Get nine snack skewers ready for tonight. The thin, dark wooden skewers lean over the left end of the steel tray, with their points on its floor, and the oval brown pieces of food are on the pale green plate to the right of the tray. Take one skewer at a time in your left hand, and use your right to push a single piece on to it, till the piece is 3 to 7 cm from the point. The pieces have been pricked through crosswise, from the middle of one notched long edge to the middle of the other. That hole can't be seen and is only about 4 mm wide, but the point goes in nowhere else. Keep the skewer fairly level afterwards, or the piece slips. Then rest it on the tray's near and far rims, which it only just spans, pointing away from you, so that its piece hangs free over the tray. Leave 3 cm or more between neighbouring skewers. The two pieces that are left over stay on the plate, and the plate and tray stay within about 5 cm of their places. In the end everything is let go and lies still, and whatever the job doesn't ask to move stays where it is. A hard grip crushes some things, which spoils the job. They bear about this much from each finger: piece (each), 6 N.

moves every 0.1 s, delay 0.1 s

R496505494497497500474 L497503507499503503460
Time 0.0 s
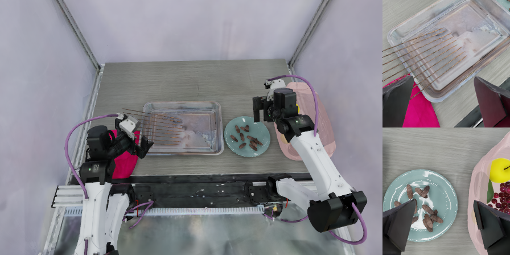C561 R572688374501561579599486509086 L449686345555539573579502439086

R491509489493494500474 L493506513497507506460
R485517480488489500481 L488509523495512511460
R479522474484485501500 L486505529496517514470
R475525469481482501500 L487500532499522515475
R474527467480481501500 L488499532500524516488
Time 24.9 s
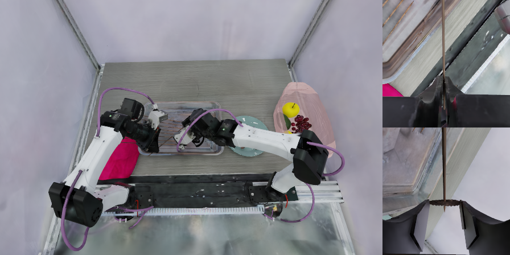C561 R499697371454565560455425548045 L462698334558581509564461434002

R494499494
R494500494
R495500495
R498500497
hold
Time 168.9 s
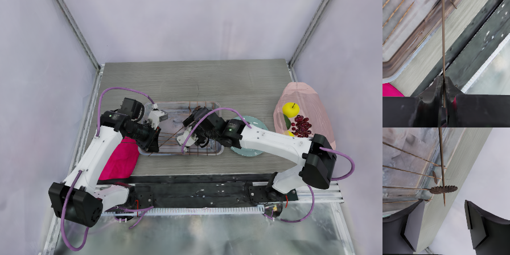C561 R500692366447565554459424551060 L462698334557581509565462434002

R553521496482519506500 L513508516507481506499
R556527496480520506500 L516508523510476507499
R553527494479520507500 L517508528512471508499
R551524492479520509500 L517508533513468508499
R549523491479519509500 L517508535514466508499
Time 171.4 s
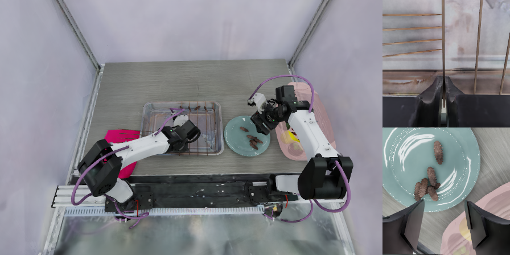C561 R572709367467587536564492577060 L481725349499586550600502499002

R504503494495502506500 L501503505502497500499
R503502495495502506500 L501502505502497499499
R500501495496501506500 L501500505502497499499
R497501494497499505500 L501499505502498499499
R495500494498498505500 L501499505502498499499
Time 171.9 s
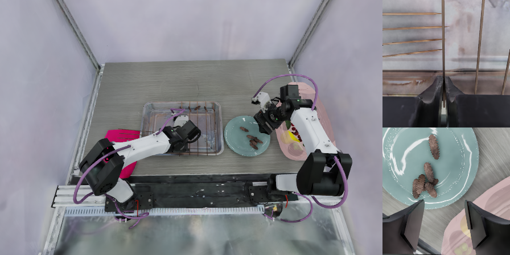C561 R575710367468588534567496574060 L481727349498587550600502499002

R495500494498498505500 L501499505502498499499
R495500494498498505500 L501499505502498499499
R496500495498499505500 L501499504
R497500495499499504500 L500500503
R497500497 L500499502
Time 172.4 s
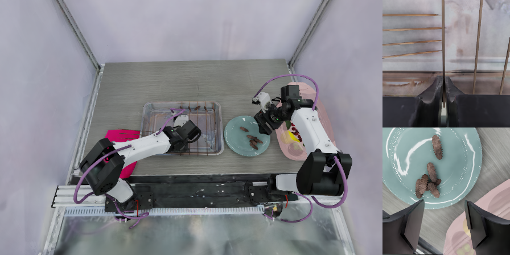C561 R574710367465588533568499574060 L482727350499586550600501500002

R498501498 L499499502
R499501498 L498499501
L498499502
hold
R501501499
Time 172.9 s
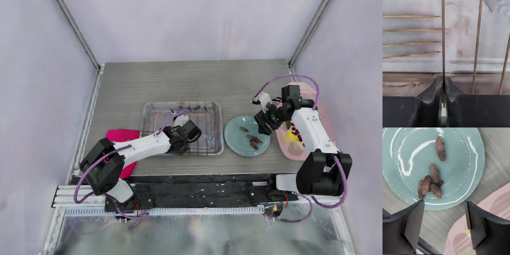C561 R573710366463587533567501574060 L482727350499586551600501501002

R501501499
R501501499
R501501499
hold
R501501499
hold
hold
R500501499
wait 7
R499503501498504499500 L500500500500500500517
R497505503496509499500 L500501500500500500517
R495508505493516499500 L500500500500500500514
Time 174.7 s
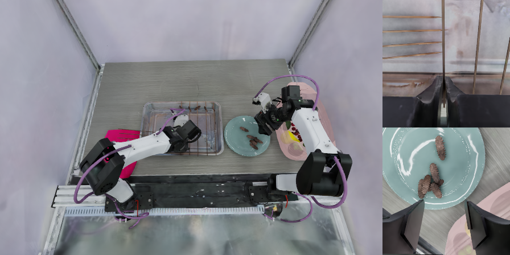C561 R574710366464587532568501574060 L482726350498586551600501501010

R493510508491521499500
R492513511490525498500 L500495499
R493514513490528498500 L500489500
R493511516491530498500 L500479500
R493509518492530498500 L501470500
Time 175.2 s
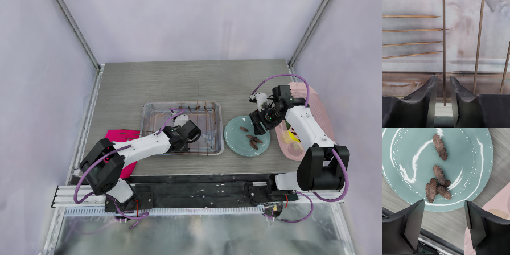C561 R571715365473592528583507556060 L482726350498586551600502501017

R493507520492531498500 L499468500500501499500
R492505522493530498500 L495471499500503500500
R492504523494530497500 L485477500499508501500
R491504521494530497500 L478481503498514501500
R491505520493530497500 L471486506497520502500
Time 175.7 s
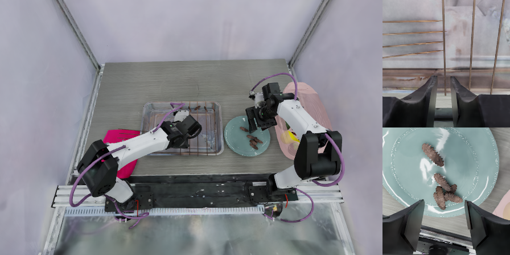C561 R568720368484596522596510525060 L481718352499586551600503498017

R491506519492530497500 L469492505496525502500
R491506517491530497500 L468499502494530503500
R491507514491530497500 L471502502494532502500
R491507512490530497500 L474501504495534501500
R491508511490530497500 L476500505496535500500
